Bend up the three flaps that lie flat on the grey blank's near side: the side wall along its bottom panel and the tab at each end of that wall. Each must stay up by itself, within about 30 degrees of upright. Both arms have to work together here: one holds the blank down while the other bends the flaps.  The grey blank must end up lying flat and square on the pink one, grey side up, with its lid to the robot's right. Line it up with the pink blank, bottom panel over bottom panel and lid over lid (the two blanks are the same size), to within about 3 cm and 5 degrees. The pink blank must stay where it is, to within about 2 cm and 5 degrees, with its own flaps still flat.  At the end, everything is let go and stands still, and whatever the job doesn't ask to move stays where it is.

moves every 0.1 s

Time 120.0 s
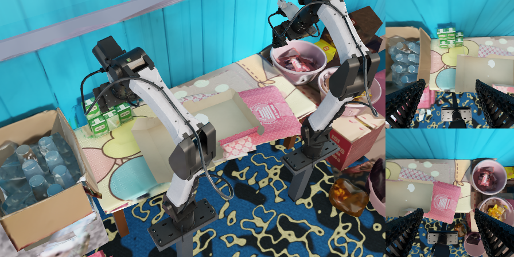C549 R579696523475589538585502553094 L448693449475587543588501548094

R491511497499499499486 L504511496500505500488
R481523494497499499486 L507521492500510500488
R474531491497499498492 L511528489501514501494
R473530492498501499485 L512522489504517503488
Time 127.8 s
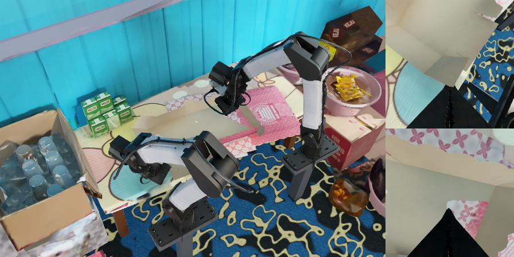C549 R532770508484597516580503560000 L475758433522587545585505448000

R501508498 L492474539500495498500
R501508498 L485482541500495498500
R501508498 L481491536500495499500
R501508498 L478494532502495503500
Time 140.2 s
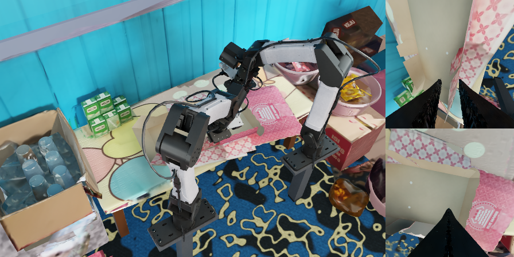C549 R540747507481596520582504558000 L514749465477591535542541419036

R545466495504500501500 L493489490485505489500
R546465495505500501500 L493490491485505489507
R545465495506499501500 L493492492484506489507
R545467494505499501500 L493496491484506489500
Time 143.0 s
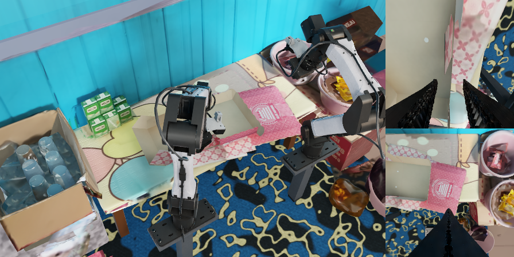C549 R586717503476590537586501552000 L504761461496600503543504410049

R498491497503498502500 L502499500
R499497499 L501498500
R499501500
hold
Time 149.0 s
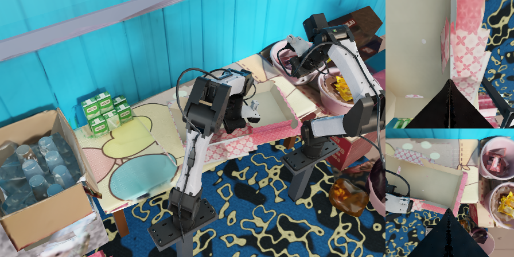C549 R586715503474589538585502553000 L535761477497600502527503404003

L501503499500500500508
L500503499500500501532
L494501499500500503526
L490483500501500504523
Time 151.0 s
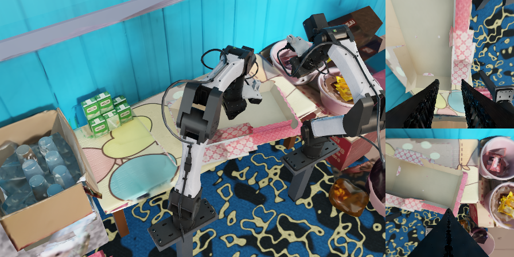C549 R586715503474589538585502553000 L532734476496599509526510404043

L500502502
L502502501
L502502501
L502502501
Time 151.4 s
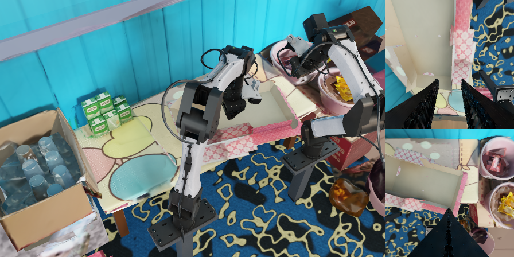C549 R586715503474589538585502553000 L532734476496599509526510404043

L502502501
L502502501
L502502501
L501502502
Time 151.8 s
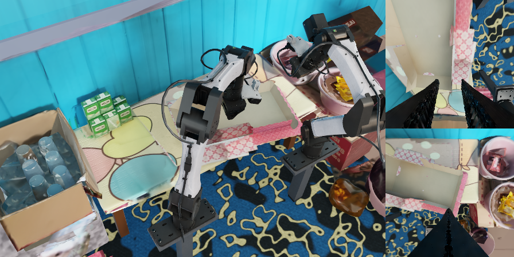C549 R586715503474589538585502553000 L532734476496599509526510404043

L501502502
L501502502
L501502501
L501501501
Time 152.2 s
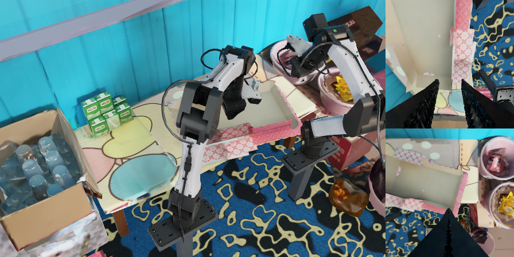C549 R586715503474589538585502553000 L532734476496599509526510404043

L501501501
L501502501
L501502501
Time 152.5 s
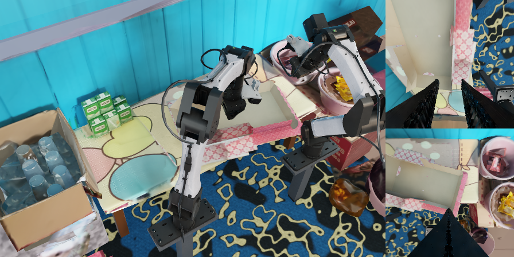C549 R586715503474589538585502553000 L532734476496599509526510404043

L501501501
L501501501
L501501501
L501501501
L501501501
done
